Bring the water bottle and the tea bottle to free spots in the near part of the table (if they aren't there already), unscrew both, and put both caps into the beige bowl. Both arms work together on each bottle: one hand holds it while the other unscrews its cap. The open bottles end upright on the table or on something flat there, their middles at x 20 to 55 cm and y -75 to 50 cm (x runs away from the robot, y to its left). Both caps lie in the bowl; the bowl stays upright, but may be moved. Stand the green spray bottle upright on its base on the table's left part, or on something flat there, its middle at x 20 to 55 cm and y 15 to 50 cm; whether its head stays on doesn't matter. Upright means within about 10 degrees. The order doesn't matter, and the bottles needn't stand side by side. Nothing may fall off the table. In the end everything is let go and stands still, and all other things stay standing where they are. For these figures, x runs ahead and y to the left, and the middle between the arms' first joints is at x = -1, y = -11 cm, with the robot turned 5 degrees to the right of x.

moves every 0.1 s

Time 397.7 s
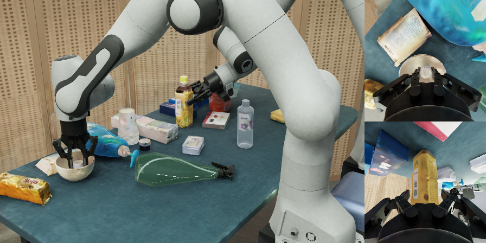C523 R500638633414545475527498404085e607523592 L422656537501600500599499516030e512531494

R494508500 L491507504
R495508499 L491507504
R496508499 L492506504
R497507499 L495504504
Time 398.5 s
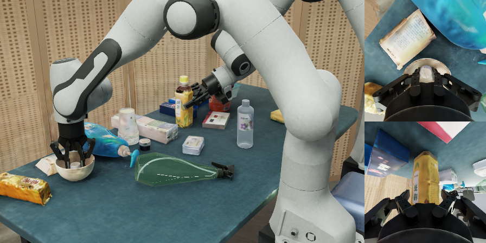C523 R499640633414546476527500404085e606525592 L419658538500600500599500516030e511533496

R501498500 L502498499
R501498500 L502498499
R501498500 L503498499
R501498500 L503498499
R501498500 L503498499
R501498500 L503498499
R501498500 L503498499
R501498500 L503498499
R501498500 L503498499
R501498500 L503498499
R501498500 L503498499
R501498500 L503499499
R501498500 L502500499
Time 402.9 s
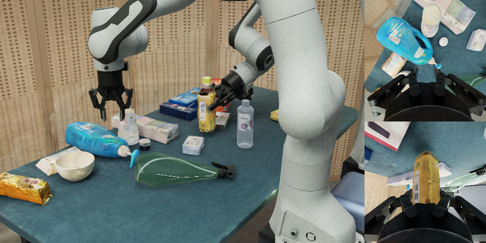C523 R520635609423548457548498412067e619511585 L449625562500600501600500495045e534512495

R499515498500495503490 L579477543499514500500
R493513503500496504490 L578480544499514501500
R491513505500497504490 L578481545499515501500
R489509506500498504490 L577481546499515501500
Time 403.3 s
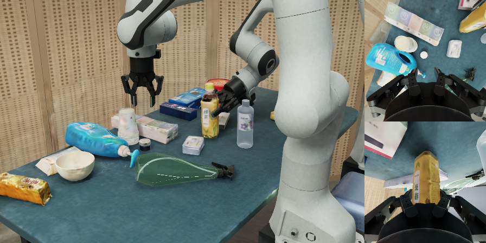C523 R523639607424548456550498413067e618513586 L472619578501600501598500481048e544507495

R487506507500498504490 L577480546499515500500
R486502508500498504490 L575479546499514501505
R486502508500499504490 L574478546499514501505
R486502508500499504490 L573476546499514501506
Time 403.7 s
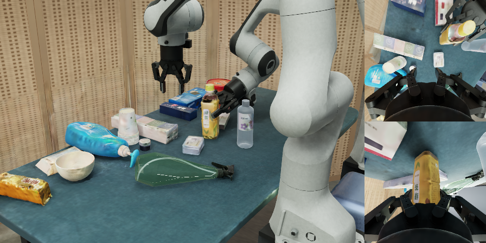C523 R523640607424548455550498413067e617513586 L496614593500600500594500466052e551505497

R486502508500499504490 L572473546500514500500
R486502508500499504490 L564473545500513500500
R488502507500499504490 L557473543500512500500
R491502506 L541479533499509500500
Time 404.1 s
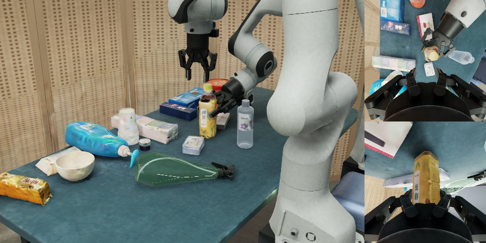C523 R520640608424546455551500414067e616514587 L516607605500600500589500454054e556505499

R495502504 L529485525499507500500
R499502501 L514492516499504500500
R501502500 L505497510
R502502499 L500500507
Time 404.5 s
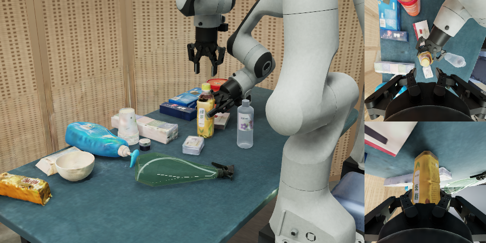C523 R519640609423544454551500414067e615516588 L522603609499600500587501451054e557505499

R502502499 L500502506
R502502499 L500502507
R502502499 L500502507
R502502499 L500501507
R502502499 L501501506
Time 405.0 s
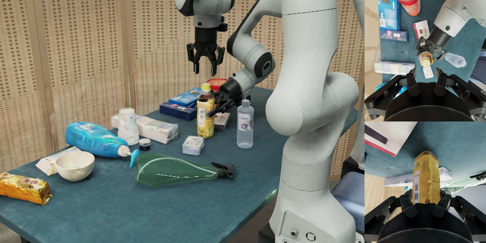C523 R519640609423544454551500414067e615516588 L521604610500600500587500451054e557505500

R502502499 L501501504
R502502499 L502500502
R502502499
R502502499
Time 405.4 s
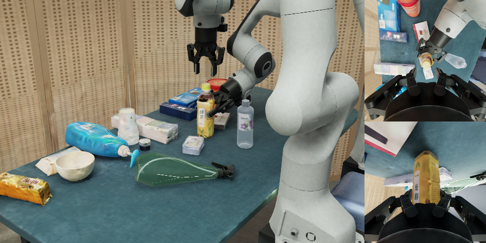C523 R519640609423544454551500414067e615516588 L522604611500600499587499450054e556506501

R502502499 L500499498
R502502499 L500499498
R503502499 L500499498
R503502499 L500499498
R503502499 L500499498
R503502499 L500499498
R503502499 L500499498
R503502499 L500499498
R503502499 L500499498
R503502499 L500499498
R503502499 L500499498
R503502499 L500499498
R503502499 L500499498
R503502499 L500499498
R503502499
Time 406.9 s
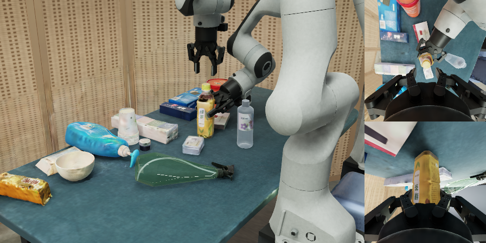C523 R519640609423544454551500414067e615516588 L522603611500600500587500450054e556506501

R503502499
R503502499 L500501498
R503502499 L500502499
R503502499 L500505500
R503502499 L500508501
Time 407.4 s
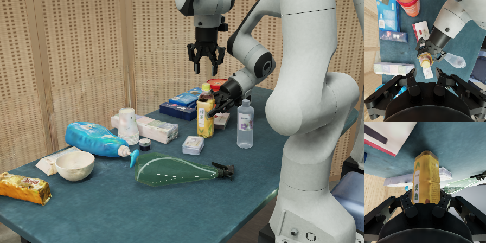C523 R519640609423544454551500414067e615516588 L522604610500600499587499450054e556506501

R503502499 L501516503
R503502499 L502524505
R503502499 L502529508
R503502499 L502533509
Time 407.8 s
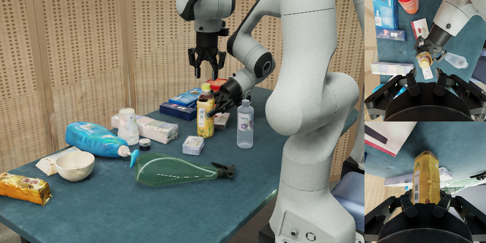C523 R519640609423544454551500414067e615516588 L522608609500600499587499450054e556506502

R503502499 L501532511
R503502499 L500530511
R503502499 L499523511
R503502499 L499518511
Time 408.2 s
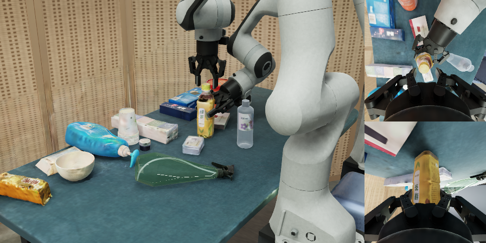C523 R519640609423544454551500414067e615516588 L523615609500600498587499450054e554507503

R503502499 L499512510
R503502499 L499508510
R503502499 L499506510
R503502499 L499506510
R503502499 L499506510
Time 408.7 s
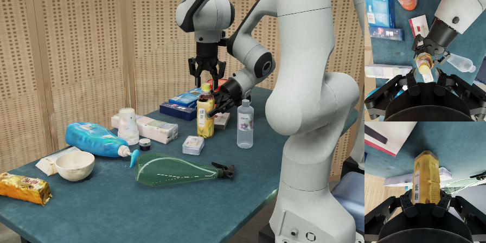C523 R519640609423544454551500414067e615516588 L523616609500600498587499450054e554508504

R503502499 L499506510
R503502499 L500506509
R503502499 L500505507
R503502499 L499503506
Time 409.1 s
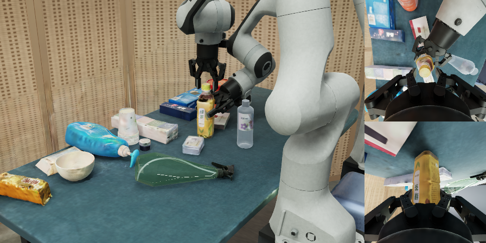C523 R519640609423544454551500414067e615516588 L523618610500600499587500450054e554508505

R503502499 L498500505
R503502499 L498498504
R503502499 L499497502
R503502499
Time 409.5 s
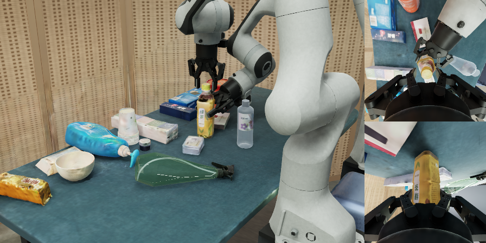C523 R519640609423544454551500414067e615516588 L522618612500600500587500450054e553509506

R503502499 L501499498
R503502499 L501500497
R503502499 L501500497
R503502499 L501500497
R503502499 L501500498
R503502499
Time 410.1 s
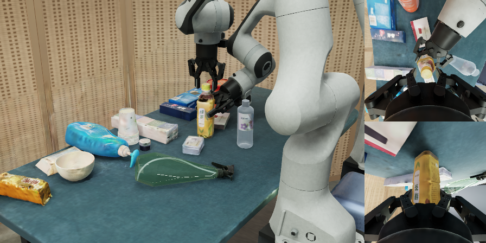C523 R519640609423544454551500414067e615516588 L522618612500600500587500450054e553509506

R503502499
R503502499
R503502499 L500499499500500500460
R503502499 L500499499500500500460
R503502499 L500499499500500500460
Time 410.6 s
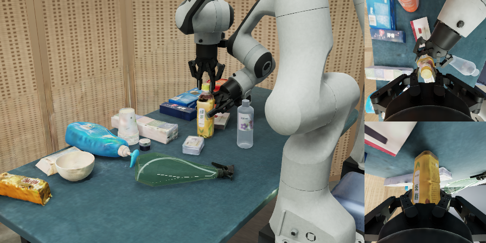C523 R519640609423544455551500414067e615516588 L523618612500600499587500450034e553509506

R503502499 L500499499500500500463
R503502499 L499499500501500500470
R503502499 L499499500501500500470
R503502499 L499499500501500500470
R503502499
R503502499
R503502499
R503502499
R503502499 L500499500501496500490
R503502499 L500499500501492500490
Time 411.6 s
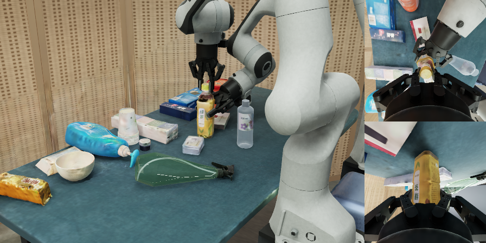C523 R519640609423544455551500414067e615516588 L523618612500600499587499451030e553509506

R503502499 L500499500501479500490
R503502499 L500499500501469500490
R503502499 L500498500501457500490
R503502499 L500498500501448500490
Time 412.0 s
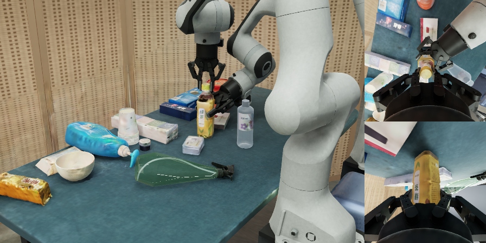C523 R519640609423544455551500414067e615516588 L522618612500600499598500481030e554509506

R503502499 L500498500501443500490
R503502499 L500497500501441500490
R503502499 L500497500501440499490
R503502499 L500496500501440499490
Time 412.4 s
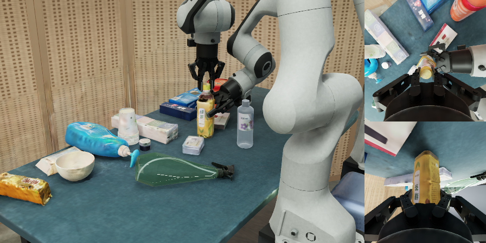C523 R519640609423544455551500414067e615516588 L522618612499600499591501541030e555509507

R503502499 L501496500501439499490
R503502499 L501496500501439499490
R503502499 L501496500501440499490
R503502499 L501497500501440499490
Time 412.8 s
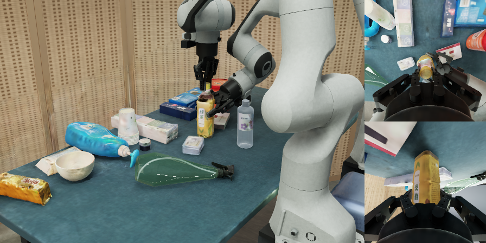C523 R519640609423544455551500414067e615516588 L522617611499600499550501587030e557508507

R503502499 L501498500501440499490
R503502499 L501499500501440499490
R503502499 L501497500501448499490
R503502499 L501494500501456499490
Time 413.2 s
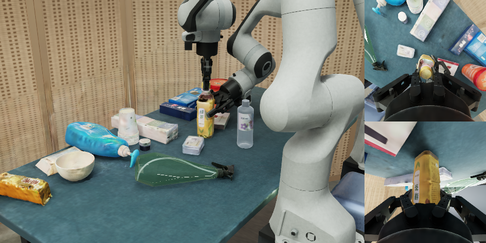C523 R519640609423544455551500414067e615516588 L522616611499600499494501600030e558508507

R503502499 L501488500501471499490
R503502499 L501484500501483499490
R503502499 L502483501501492498490
R503502499 L502485500500496498490
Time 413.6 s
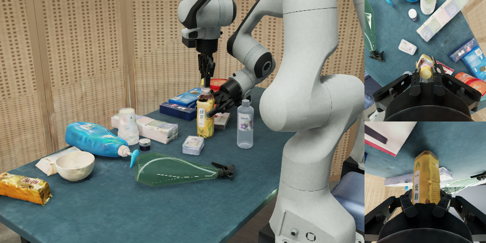C523 R519640609423544455551500414067e615516588 L521613612498600501476499597030e559507505

R503502499 L503491500499497498490
R503502499 L505495500499498498490
R503502499 L507499500499498497490
R503502499 L508500499498499497490
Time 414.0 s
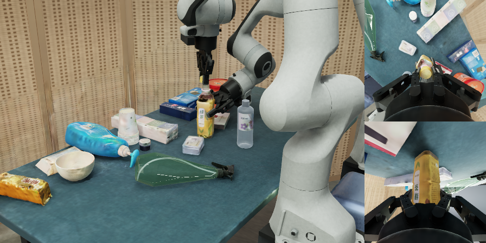C523 R519640609423544455551500414067e615516588 L520611612498600501475498597030e559507505

R503502499 L508500499498499497490
R503502499 L508500499498499497490
R503502499 L506500500
R503502499 L504500501
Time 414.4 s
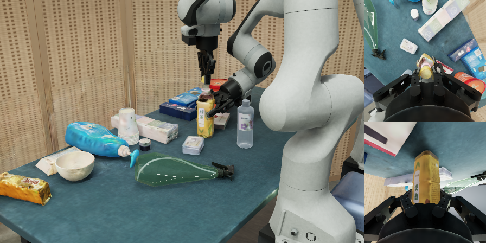C523 R519640609423544455551500414067e615516588 L522611611500600500474500597030e559507505

R503502499 L502500501
R503502499
R503502499
R503502499 L499502501
R503502499 L499502501
R503502499 L499502501
R503502499 L500502501
R503502499 L500502501
R503502499
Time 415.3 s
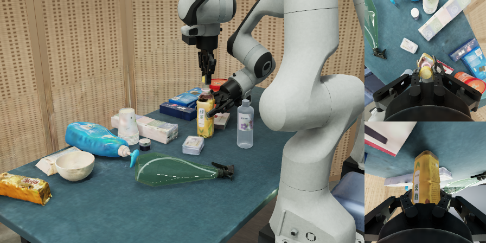C523 R519640609423544455551500414067e615516588 L522611611500600499474501597030e559507505

R503502499
R503502499
R503502499
R503502499
R503502499
R503502499
R503502499500499498518 L497493498
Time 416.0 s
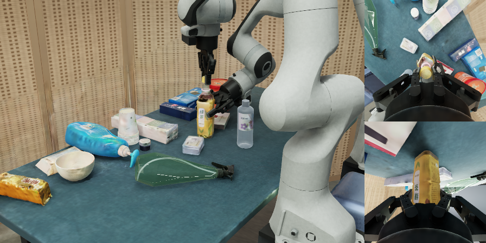C523 R519640609423544455551500414067e615516588 L522611611500600499474501597030e559507505

R503502499500499498518 L494486496
R503502499500499498518 L479486484500506500490
R503501499500499499514 L466486471500512500490
R499497498 L449496455500522500490
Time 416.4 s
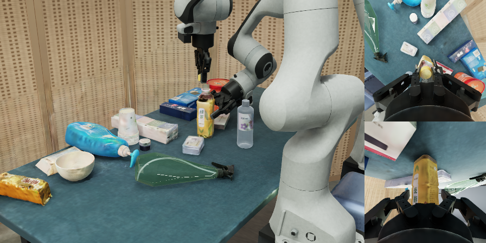C523 R520642609423546456550500413085e615516588 L517609610500600499480501598030e558507504

R497496499 L438505442500528500490
R499493500 L434514434500532499490
R501491502 L435519431501534499490
R506483506 L438521433502535499490
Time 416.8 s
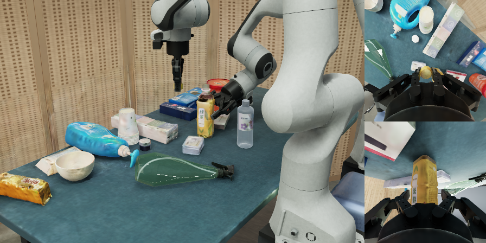C523 R520642609424546455551500414085e615515588 L495613594500600498510502599030e554506501

R512476510 L440520435502535500490
R520466515 L442519437502535500490
R527458517 L442519439502536500490
R533453517497502501500 L441520440502536500490
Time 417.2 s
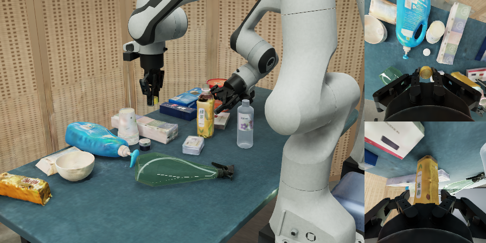C523 R524637613424548455552502415085e619513587 L475619576500600498543501590030e548506497

R536450516496502501500 L439523442502536500490
R534453513496502501500 L437526443501535500490
R530458510496501501500 L436527445501535500490
R523467505496501501500 L434526447501535500490
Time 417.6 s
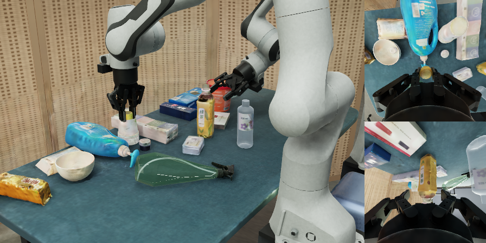C523 R532626619424547456552503414085e628507585 L456626558500600499572501570030e541509496

R518475501496501501500 L432525449501536500490
R512483498496501500500 L430525449501536500490
R509488497495501500500 L429525450501536500490
R506490497495500500500 L434523454502533500490
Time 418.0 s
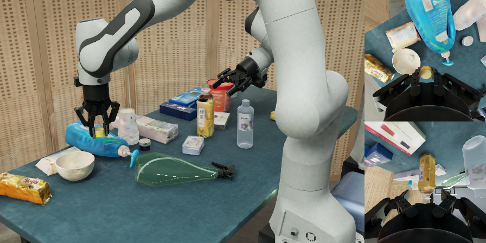C523 R535623619424547456551503414085e631505584 L436633541500600498591501541030e530514495

R505490497496500500500 L439522459502530500490
R505490498496501500500 L454516472502523500490
R505490499496501500500 L467512483502518500490
R505491499497501501500 L482506495502511499490
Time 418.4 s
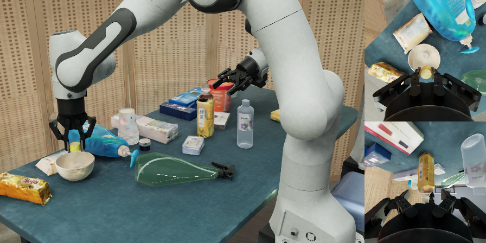C523 R535622619424546455551501414085e632505584 L422638530499600498598501521030e522520494

R504493499 L492501501502507499490
R503496499 L498499503502505499490
R502498499 L500498501501504499490
L501498499501503499490
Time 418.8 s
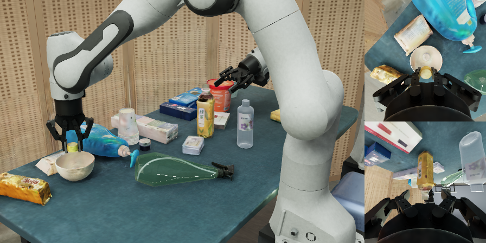C523 R536621619423545455551500414085e633504583 L420638531499600499598501518030e520522494

L501498498501503499490
R499502500 L500498498
R499502500 L500498498
R499502500 L500499498
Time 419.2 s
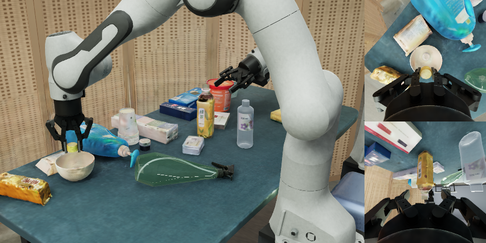C523 R536620619423545455551500414085e633504583 L420638531500600500599500515030e520522493

R499502500
R498502500
R498502500 L502499501
R498502500
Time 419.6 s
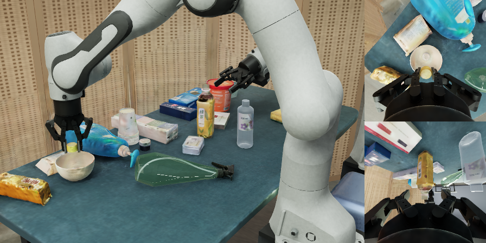C523 R536620619423545455551500414085e633504583 L420638531500600500599500515030e520522493

R499502500
R499502500
R498502500
R499502500
R499502500
R499502500
R498502500
R499502500
R499502501
R499501501
R499501502
R499501502
R499500502
R499500502
R499500502 L501507499
R499500502 L501514499
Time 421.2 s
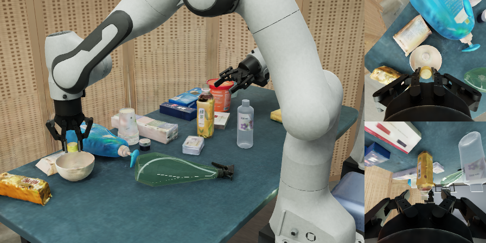C523 R536621618423545455551500414085e633505583 L421638531500600500599500515030e520522493

R499500502 L500525500
L498535501
L495541502
L493544503
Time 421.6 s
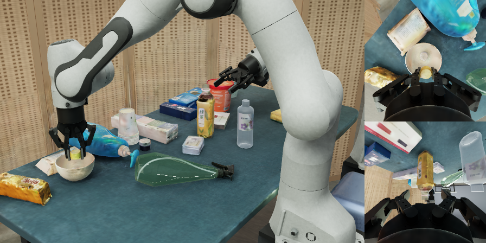C523 R536621619423545455551500414085e633505583 L423645530501600499599499515030e518523493

L492540504
L492535504
L491526505
L491520505
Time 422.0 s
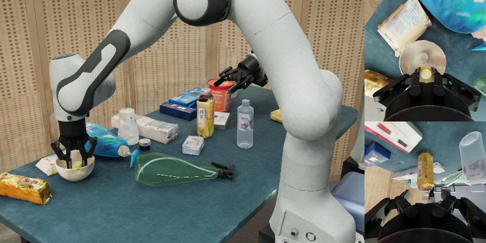C523 R536621619423545455551500414085e633505583 L423654529501600499599499515030e515527495

L491513506
L490509506
L490508506
L490507506
L490507506
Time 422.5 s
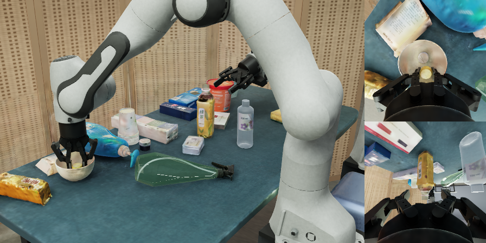C523 R536621619423545455551500414085e633505583 L423655529501600499599499515030e515528495

L490507506
L491507506
L493507505
L495505504
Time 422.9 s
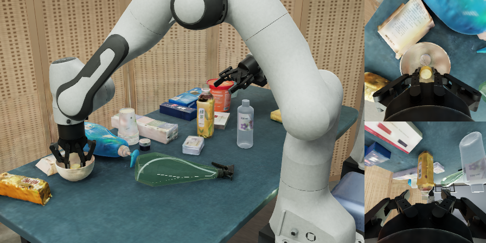C523 R536621619423545455551500414085e633505583 L421656530500600500599500516030e514529496

L497502502
hold
L500497499
L502497499
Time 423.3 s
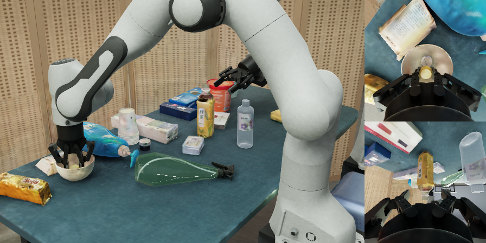C523 R536621619423545455551500414085e633505583 L420657531500600500599500516030e513530496

L502498498
L503498498
L503498498
L503498498
L503498498
L503498498
L503498498
L503498498
L503498498
L503498498
L503499499
L502499499
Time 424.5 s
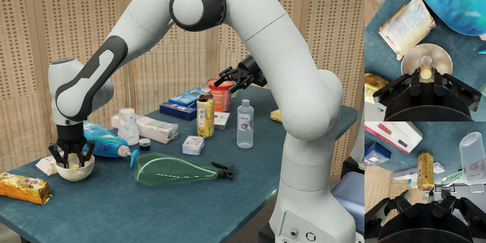C523 R536621619423545455551500414085e633505583 L420657531500600500599500515030e513530496

hold
hold
hold
hold
L500501500500500500514
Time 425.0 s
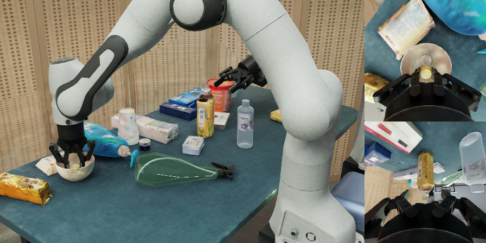C523 R536621619423545455551500414085e633505583 L421656531500600500599500515030e514530496

L500501500500500500510
L500501500500500500510
L499500500500500500505
hold
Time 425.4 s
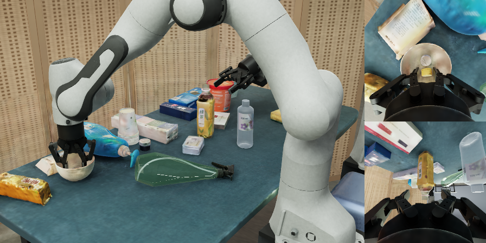C523 R536621619423545455551500414085e633505583 L421657531500600500599500515040e514530496

hold
hold
hold
hold
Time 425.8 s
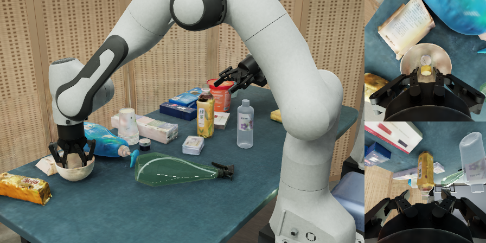C523 R536621619423545455551500414085e633505583 L421656531500600500599500515040e514529496

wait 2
L499495500
L499490501
L500476501
L501463500
L511454500500494500500
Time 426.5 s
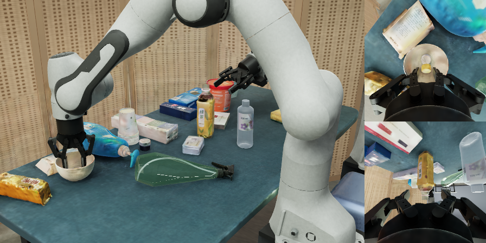C523 R536621619423545455551500414085e633505583 L421651531500600500599500515040e516527495

L522449500500488501500
L545454499500477501509
L565460499500468501509
L582467498500462501513
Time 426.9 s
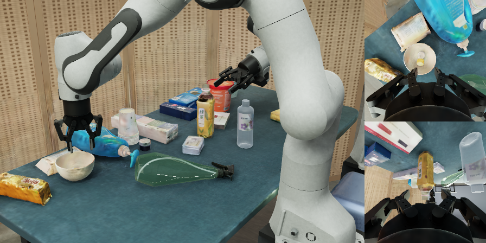C523 R536621619423545455551500414085e633505583 L430637531500600500594500535049e526517492

L589471497501459502506
L590475497501457504511
L589477495501457504507
L588479494501457504513
